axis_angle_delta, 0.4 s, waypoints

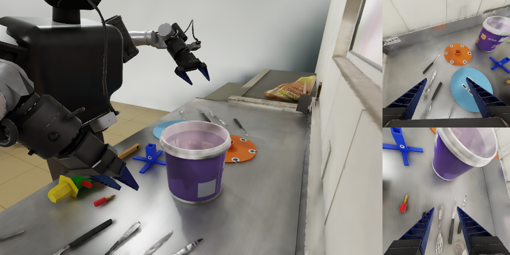R 362 -195 110, 35 51 -79, 92 -5 38, 59. L 244 426 202, 76 -29 -59, -37 -93 -2, 103. Camera 666 -477 424, -42 81 -41, 89 46 0

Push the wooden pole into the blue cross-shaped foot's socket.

right position: -6.7 8.7 2.9; rotation: 0.89 0.45 -0.06 18.5; gripper: 6.0
